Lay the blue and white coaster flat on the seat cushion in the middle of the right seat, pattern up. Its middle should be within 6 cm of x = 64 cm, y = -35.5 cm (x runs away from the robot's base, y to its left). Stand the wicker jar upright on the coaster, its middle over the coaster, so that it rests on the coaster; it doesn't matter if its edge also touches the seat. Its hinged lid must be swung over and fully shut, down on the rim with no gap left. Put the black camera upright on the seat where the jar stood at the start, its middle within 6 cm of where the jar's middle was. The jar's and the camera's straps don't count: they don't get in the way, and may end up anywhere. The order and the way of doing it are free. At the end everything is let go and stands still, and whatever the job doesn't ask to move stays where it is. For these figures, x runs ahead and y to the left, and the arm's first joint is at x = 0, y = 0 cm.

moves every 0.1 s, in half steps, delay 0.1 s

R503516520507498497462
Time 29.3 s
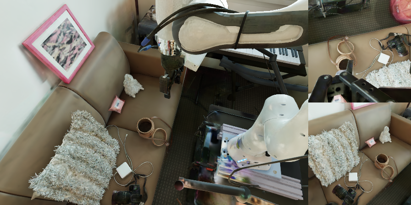C559 R522633336509597476451483414088e626559304

R508532537512498497462
R513560574523496495465
R519582600531494491475
R526600622537492490485
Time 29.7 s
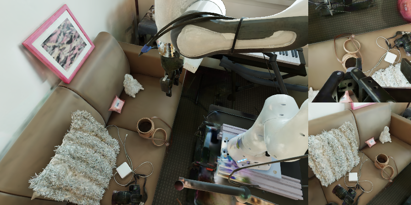C559 R523637342511598484451491413060e625559305

R529610631541488488495
R531612635541488488500
R531612635542488486500
R528610636542488486500
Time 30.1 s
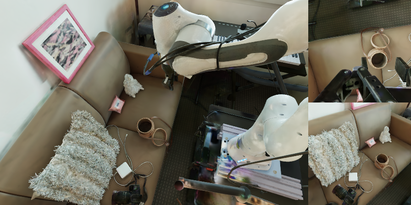C559 R527653362518598505455513412050e620559306

R528610636544490487500
R526610635543490489500
R526610635543492489500
R526610635543492489500
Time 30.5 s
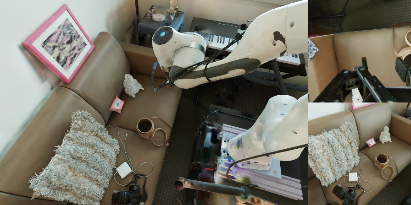C559 R531670383524593528463536414050e612560310

R525610634543492489500
R522612634543492489500
R522614634543492489500
R520614637544492490500
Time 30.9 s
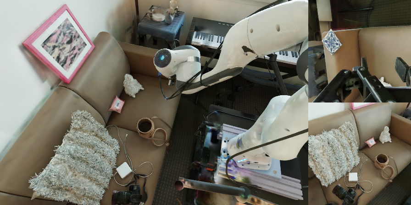C559 R536686403528582550470557423050e600563318

R514612641544492490500
R509612645544492490500
R507612648544492490500
R505614651544492490500
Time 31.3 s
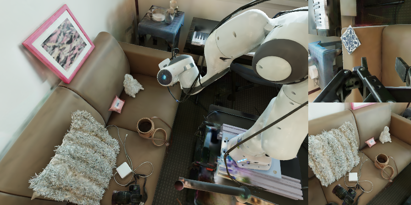C559 R542702422530566568478575437050e585572329

R502616652544492490500
R501616653547490489500
R502614654548490488500
R501614653550490489500
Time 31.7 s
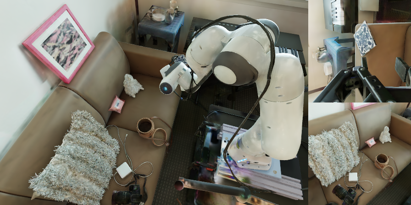C559 R546719442531549582485587453050e569589340

R501614653550488489500
R498606644547488489500
R497600634543488492500
R493578609533490495500
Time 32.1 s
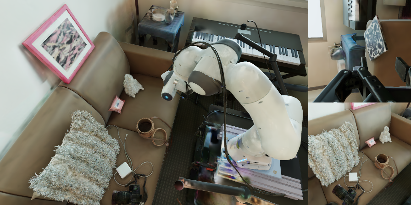C559 R550734461530528591493596473050e558613348

R491560587525492496500
R487532559518494498500
R484510540512496501500
R484498526509496501500
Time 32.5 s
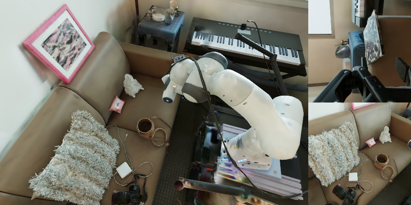C559 R551744471528517595497599484050e555631353

R488492516506498502500
R493492513
R497494510
R499498509
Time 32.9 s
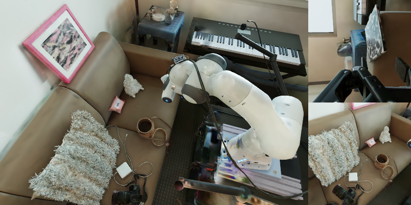C559 R549743473527515595497599486050e555633353

R501500506
R500502503
hold
hold
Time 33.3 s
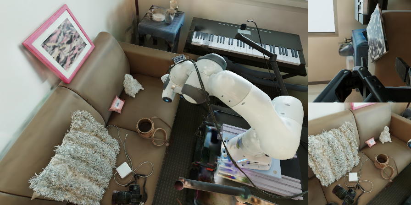C559 R549743474527514595496599487050e555633353

hold
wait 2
R510514510510500497500
R521526522522500494500
R527534534527500493500
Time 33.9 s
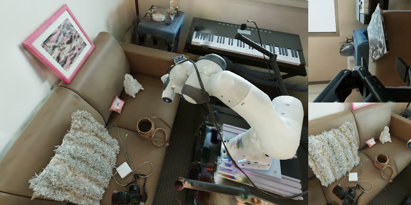C559 R550743475527511596497599489050e555635354

R530542541527498493500
R523534546521498495500
R514520552512498497500
R507506552508498499500
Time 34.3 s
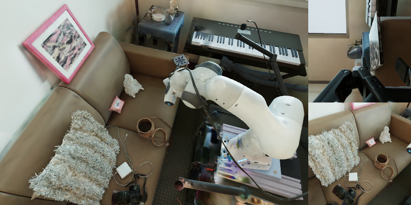C559 R555749480527498596501600502050e557647356

R503496551
R499494536
R495498524e512508514
R493502513498500496460e509502509
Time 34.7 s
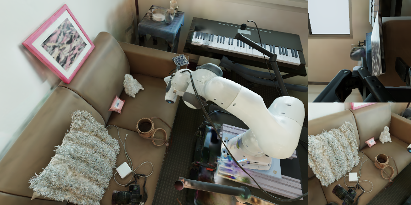C559 R556748485527495596499600505050e559652358

R495504506498500496460
R496502502498500496460
R496502502496500495463
R497502500498500496473
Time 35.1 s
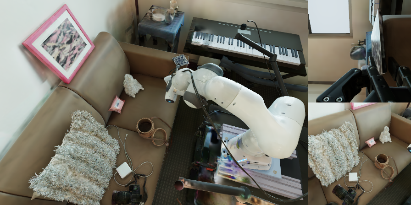C559 R556748486526496596499600505022e560652359

R499502502498502496483
R502500501498502499492
R502500501498500499492
R502500501500500500492
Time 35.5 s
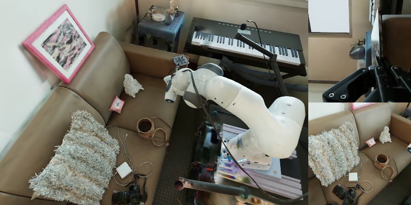C559 R555748486526496596501600504008e560652359

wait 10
R498484499
R498470496
R489458477
R480448459
R472448436
R468450421
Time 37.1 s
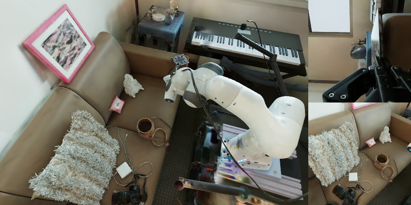C559 R554746485526496596501600504008e559650358

R477456422
R490462429
R503468448500506503492
R514472463500506503492
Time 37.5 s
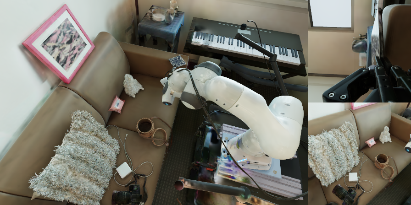C559 R547743477524496597503600503008e555645354

R518474476502506504492
R520474480502506504492
R516476482502506504492
R516476482502506504492
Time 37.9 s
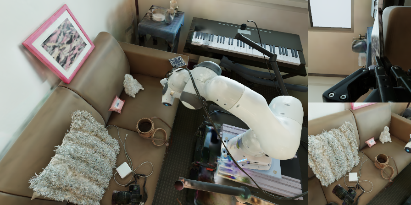C559 R548743476524497597503600503008e554643353

R512480484502504504492
R509486484
R507494487
R505500494
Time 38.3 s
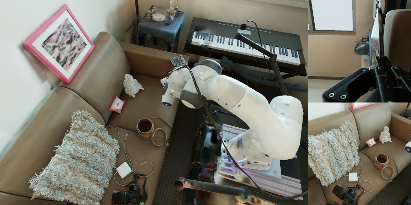C559 R549740474526496596501600504008e554640352

hold
R500502503
R499502504
R498502506
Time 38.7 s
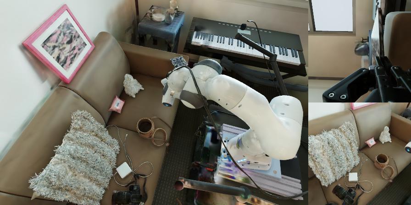C559 R550739473527496596501600504008e553639351

R498502506
R498502506
R498502506
R498502506
R498502506
R498502506
R481506486496494499492
R465510467493486500492
R432516434487474498492
R407520403481462496492
R394532380474454496492
R390540369469448495492
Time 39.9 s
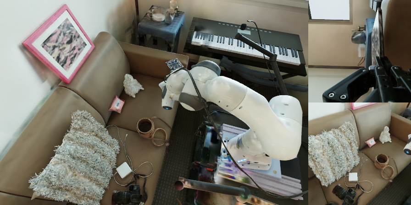C559 R539743466515500599502600500008e551638347

R397558372467446494492
R406574381467446494492
R413590391466446493492
R416600398466444493492
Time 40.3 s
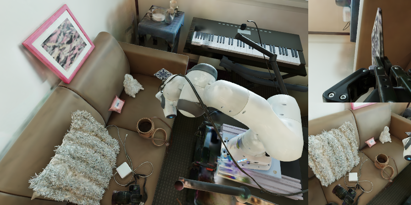C559 R521752449487514598506599487008e547634339

R417606403467444494492
R415612406469444492492
R426608417473452493492
R436604432477460494492
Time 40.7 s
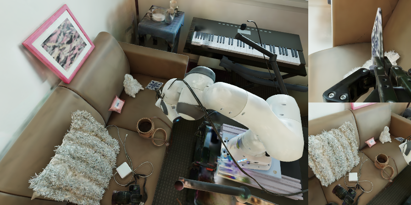C559 R507766434460529587514596475008e546637337

R455592453484472496492
R471586469487480493492
R484582484492488494492e499572487
R493582493494492495492e501576488
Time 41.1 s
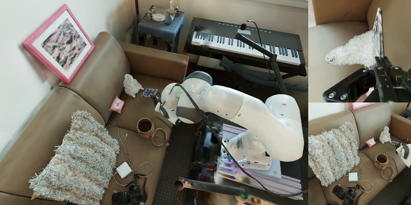C559 R500777427449535579519594471008e546644337

R498576496495494496492
R501572498495496496492
R501554498496496495492
R502538501
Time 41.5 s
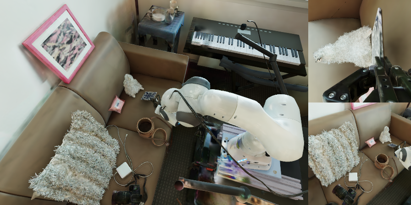C559 R499785426447536577520593470008e546652337

R503524502498500496540
R505516504498500496540
R508514503496500495540
R509514501496500495540
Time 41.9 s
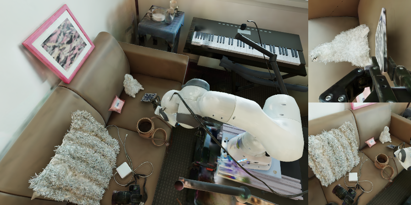C559 R498788427447536577520593470029e547655337

R509514501498500496533
R505510496498500499523
R502508494498500499514
R499504494498500499505
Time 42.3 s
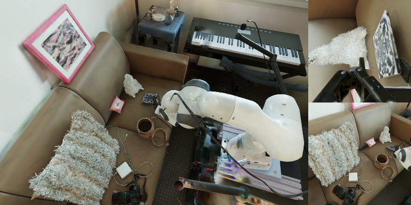C559 R499789427448537576521593469059e547655337

R500500497
hold
hold
hold
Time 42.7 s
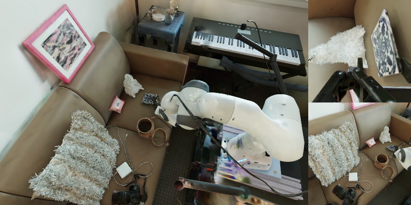C559 R499790426447538576522593469062e546656336

hold
R510500490
R518502476
R527502463
R531502453
R535490444
R539480439
